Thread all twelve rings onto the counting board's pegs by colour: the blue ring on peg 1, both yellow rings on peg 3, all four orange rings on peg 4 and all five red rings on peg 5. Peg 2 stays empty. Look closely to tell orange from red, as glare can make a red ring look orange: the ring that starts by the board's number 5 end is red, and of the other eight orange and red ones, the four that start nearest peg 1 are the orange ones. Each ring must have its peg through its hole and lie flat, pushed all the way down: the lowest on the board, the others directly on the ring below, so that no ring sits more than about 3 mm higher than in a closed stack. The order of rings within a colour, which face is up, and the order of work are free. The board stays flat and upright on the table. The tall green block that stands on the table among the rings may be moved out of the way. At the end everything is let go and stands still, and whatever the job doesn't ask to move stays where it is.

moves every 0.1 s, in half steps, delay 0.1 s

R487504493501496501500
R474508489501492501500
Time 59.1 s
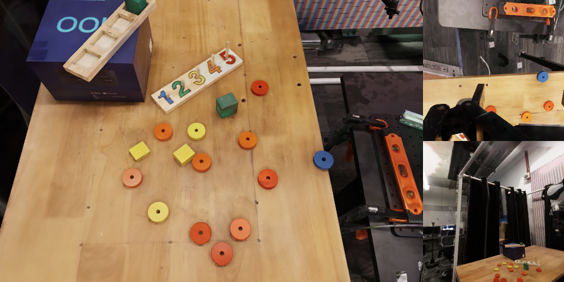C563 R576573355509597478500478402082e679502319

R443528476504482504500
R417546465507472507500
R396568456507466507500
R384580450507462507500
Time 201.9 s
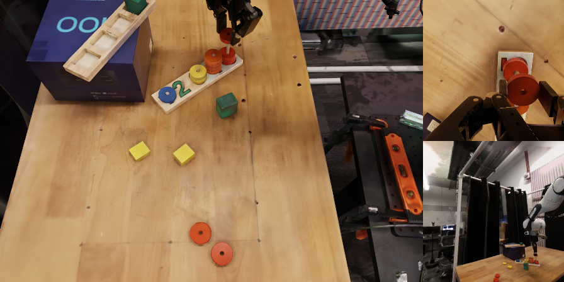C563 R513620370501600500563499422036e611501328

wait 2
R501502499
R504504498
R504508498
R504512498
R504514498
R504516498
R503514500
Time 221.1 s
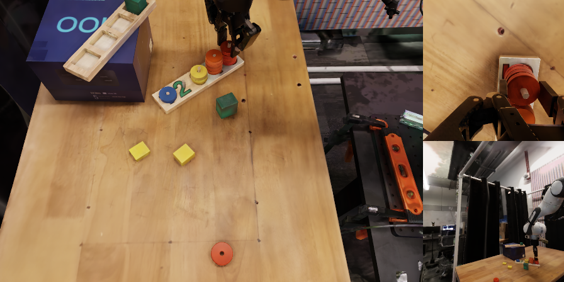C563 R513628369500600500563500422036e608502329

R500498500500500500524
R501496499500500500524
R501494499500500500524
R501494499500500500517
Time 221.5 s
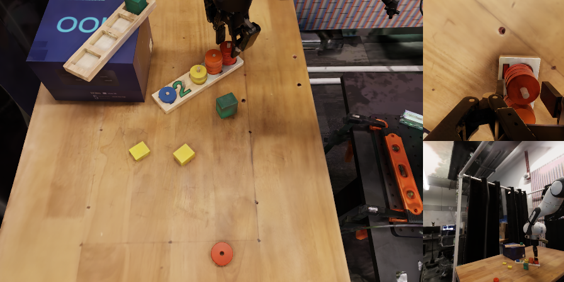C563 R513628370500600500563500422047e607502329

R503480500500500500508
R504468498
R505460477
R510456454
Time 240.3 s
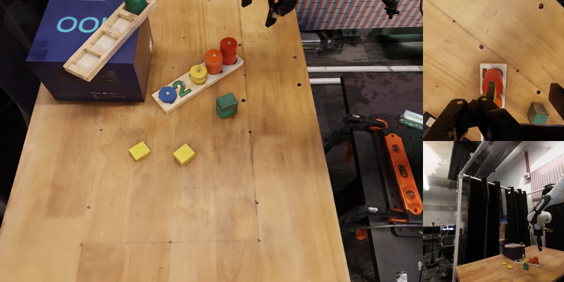C563 R526606369500600500562500421059e629495326

hold
hold
hold
hold
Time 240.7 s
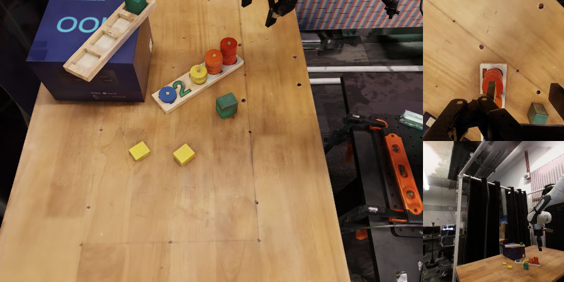C563 R526606369500600500562500421059e629495326

done
